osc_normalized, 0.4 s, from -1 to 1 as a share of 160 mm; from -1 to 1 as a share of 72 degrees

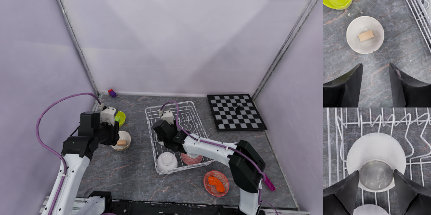R 354 48 128, 81 12 -58, 19 -98 5, 54. L 259 286 234, 71 -16 -69, -21 -98 1, 40. Camera -120 47 885, 65 3 -76, 5 -100 0

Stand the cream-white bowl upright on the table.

[-0.025, -0.015, 0.036, -0.028, 0.020, -0.006, 0.10, 0.000, 0.000, 0.000, 0.000, 0.000, 0.000, 0.03]
